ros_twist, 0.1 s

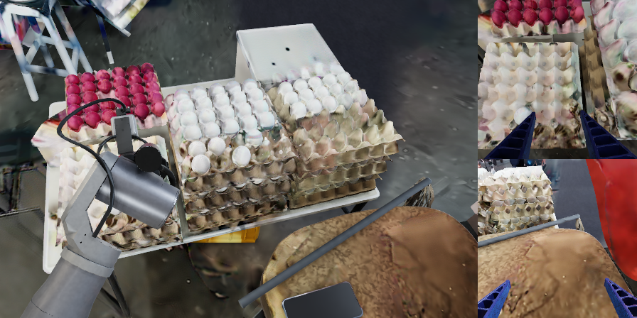R 334 -318 272, 92 26 -29, 26 -97 -3, 103. L 548 454 309, 66 27 -70, 38 -93 0, 52. Camera 126 224 953, 60 2 -80, 12 -99 6

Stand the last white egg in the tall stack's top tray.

right_twist: {linear: {x: 0.000, y: 0.000, z: 0.000}, angular: {x: 0.00, y: 0.00, z: 0.00}}
right_gripper: {position: 0.103}
left_twist: {linear: {x: -0.015, y: 0.036, z: -0.036}, angular: {x: 0.00, y: 0.00, z: 0.00}}
left_gripper: {position: 0.056}
